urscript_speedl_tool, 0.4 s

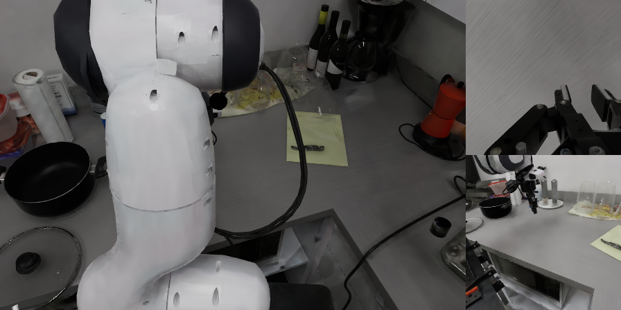R -113 746 710, 2 99 13, -90 -4 43, 30. Camera 874, 0 73 69, 100 0 0

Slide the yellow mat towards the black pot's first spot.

speedl(in_tool([-0.077, -0.088, 0.013, 0.00, -0.05, -0.06]), a=5)
rq_move(168)
